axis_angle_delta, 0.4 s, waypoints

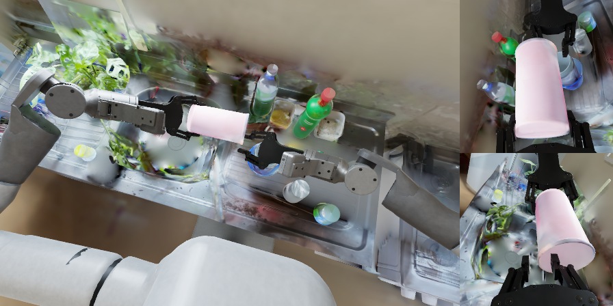R 333 56 415, 11 97 -23, 87 2 50, 30. L 356 181 436, 33 -80 -51, -87 -4 -49, 66. Camera 141 38 923, 30 8 -95, 27 -96 0

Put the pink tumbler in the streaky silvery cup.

right position: 0.0 1.3 -0.3; rotation: 0.32 0.82 0.48 0.2; gripper: 0.0
left position: 0.0 0.0 0.0; rotation: -0.22 0.82 -0.53 0.1; gripper: 2.5
